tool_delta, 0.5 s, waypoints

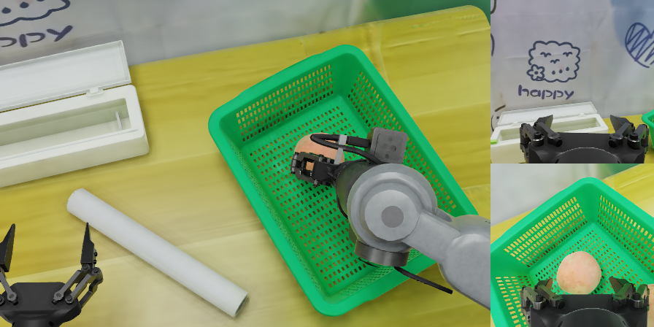R 121 1002 396, -13 85 51, 97 21 -9, 89. L -236 851 251, -2 25 97, 100 1 2, 89. Camera 1091, 0 93 37, 100 0 0

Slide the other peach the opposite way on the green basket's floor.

R497499548499499500491 L500500500500500500500
